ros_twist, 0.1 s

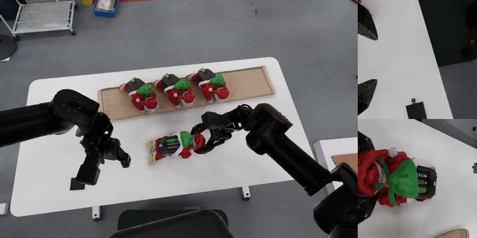R 433 -80 59, -12 63 -77, 98 20 1, 48. L 345 210 97, -14 3 -99, 18 98 1, 69. Camera 152 -10 922, 41 -2 -91, -1 -100 1

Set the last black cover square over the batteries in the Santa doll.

right_twist: {linear: {x: 0.000, y: 0.000, z: 0.000}, angular: {x: 0.00, y: 0.00, z: 0.00}}
right_gripper: {position: 0.004}
left_twist: {linear: {x: -0.030, y: 0.093, z: -0.023}, angular: {x: -0.06, y: -0.07, z: -0.73}}
left_gripper: {position: 0.070}
